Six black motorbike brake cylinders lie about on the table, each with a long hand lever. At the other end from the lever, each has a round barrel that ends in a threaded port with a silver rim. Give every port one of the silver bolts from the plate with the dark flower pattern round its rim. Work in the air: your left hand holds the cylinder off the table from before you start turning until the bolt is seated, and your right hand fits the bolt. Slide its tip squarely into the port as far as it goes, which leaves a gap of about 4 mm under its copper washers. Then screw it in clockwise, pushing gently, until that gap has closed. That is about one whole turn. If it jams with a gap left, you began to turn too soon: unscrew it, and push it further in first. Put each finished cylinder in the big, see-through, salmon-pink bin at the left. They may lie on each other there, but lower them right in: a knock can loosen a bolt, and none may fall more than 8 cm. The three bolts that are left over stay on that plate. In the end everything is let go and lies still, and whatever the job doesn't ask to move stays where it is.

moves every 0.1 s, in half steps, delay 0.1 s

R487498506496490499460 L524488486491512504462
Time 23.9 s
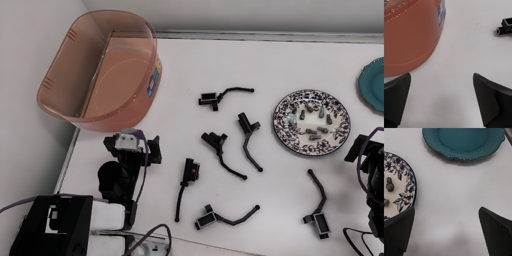C565 R591703318535530589593503462088 L430696334512516598599508486087

R474494513492480499460 L550478473481522506462
R474492515492480499460 L546474473483522507472
R468482524494474499475 L550490461474526511500
R463478533491472497479 L543526444458528518500
R470482528494476499490 L533542447458524516500
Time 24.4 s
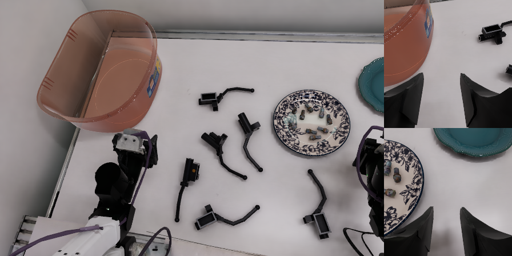C565 R587704318525536590596500473025 L437691329522522595596510475049

R467478530493474497500 L540522438464528517500
R464480527491472497500 L541518436465530519500
R470480526494476499500 L535518445468526516500
R467474530496474499500 L539510436469530518500
R463476529494470499500 L539504432471530518500
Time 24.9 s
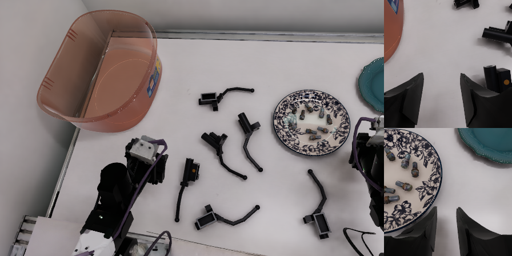C565 R581703322512542590599499488025 L444692318535539585590513457049

R472476525496476499500 L531500446474524515500
R467472528496474499500 L535496437475528517500
R465474529494472499500 L534498431473528519500
R470474526496476499500 L525492447480522516500
R467472530496472499500 L530488442480524516500
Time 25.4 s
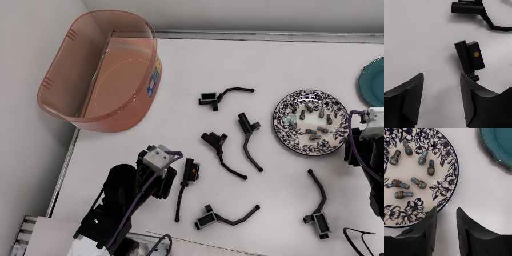C565 R576701325499548588600498502025 L453694305547556568577512437049

R464478527493470497500 L525490438477522516500
R469482522494476499500 L522486451482518513500
R466480524492474499500 L528484444480522514500
R463482523490470500500 L527490438475520517500
R467484522492474499500 L521490449478514514500
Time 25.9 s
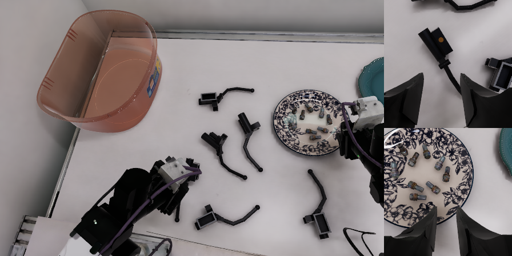C565 R571700328487553584599498517025 L458694295550568553565511425049

R464482525492472499500 L530486444478518514500
R461484521491470497500 L527488444476516514500
R467484520492474499500 L524486453482512511500
R467484520494474499500 L524486453481514509500
R468488516494476499500 L516488456483510509500
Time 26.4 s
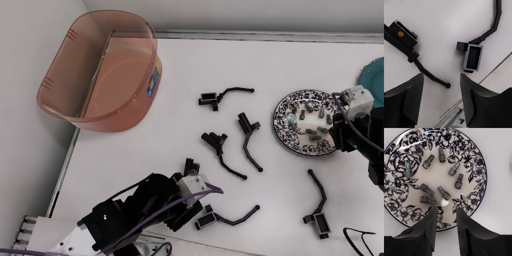C565 R566698331476558578595499530025 L465694284551579534550505413049

R468490516494476499500 L515486457483510509500
R473488517496480501500 L514482467487508506500
R474490515498482500500 L510490476489506506500
R474492513500484502500 L507496482492502503500
R476494514500484502500 L507498484494502503500
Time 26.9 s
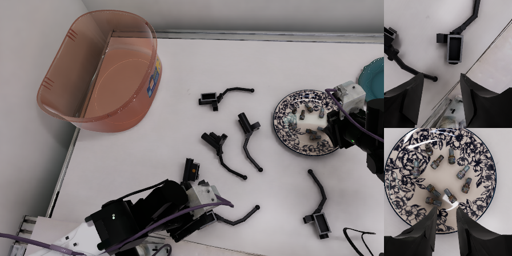C565 R564700332470562572592500538025 L466695278548585524543502410049

R476492514502486502500 L508498486494502501500
R477488518502486502500 L506502489496502503500
R479486518504488501500 L504504489494502503500
R477486518502488502500 L504508487494502503500
R479486516504490501500 L503506491
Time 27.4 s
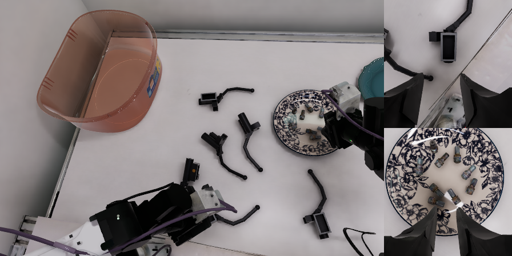C565 R562702333467563570591501542025 L467696275547586521540501408049

R480484516504490501500 L503504493
R484482515504492501500 L501502496
R484482515505492503500 L501502496
R486482515505494503500
R486482515505494503500
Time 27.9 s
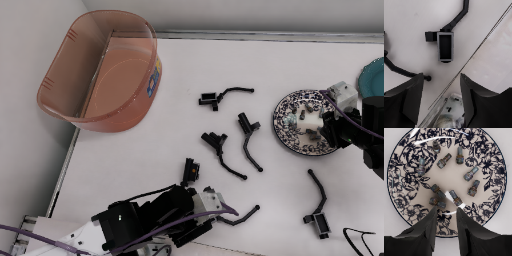C565 R561702333465564569590501544025 L467697274547586520539500408049

R488484514504496501500
R492488510
R494496503
hold
R502502498
